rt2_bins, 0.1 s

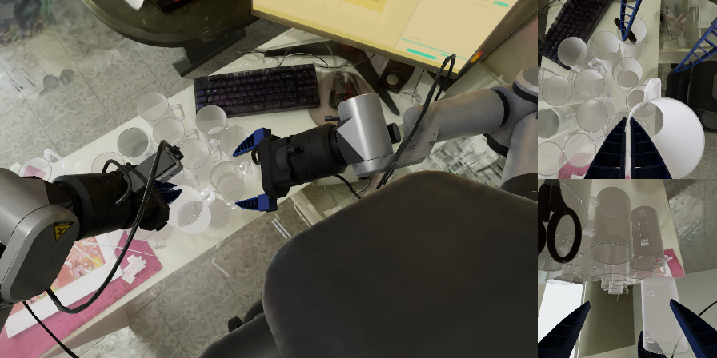R 319 2 222, 32 68 -67, -91 42 -1, 101. L 340 124 271, 8 -47 -88, -99 -17 0, 4. Camera 132 32 889, 22 -12 -97, -49 -87 0

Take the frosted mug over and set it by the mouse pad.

0 125 141 126 127 128 136 0 128 128 128 128 128 128 255
